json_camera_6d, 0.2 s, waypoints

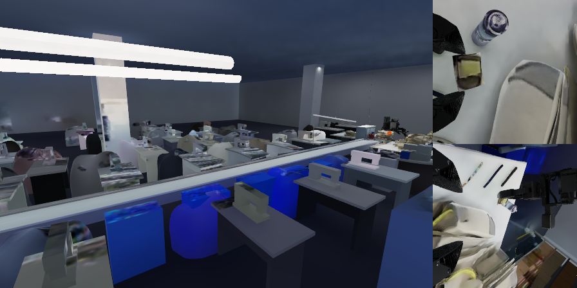R 6100 -346 6924, 90 43 8, 25 -36 -90, 75. L 6383 -199 7040, 22 92 -33, -92 8 -37, 59. Camera 1355, 0 -98 -21
{"right": {"position": [6.100, -0.346, 6.924], "rotation": [0.357, -0.831, 0.427, 0.249, -0.355, -0.901], "gripper": 0.075}, "left": {"position": [6.383, -0.199, 7.040], "rotation": [0.314, -0.388, -0.867, -0.925, 0.082, -0.372], "gripper": 0.059}}

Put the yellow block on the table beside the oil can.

{"right": {"position": [6.100, -0.346, 6.924], "rotation": [0.357, -0.831, 0.427, 0.250, -0.356, -0.901], "gripper": 0.076}, "left": {"position": [6.382, -0.198, 7.041], "rotation": [0.318, -0.386, -0.866, -0.924, 0.080, -0.374], "gripper": 0.018}}
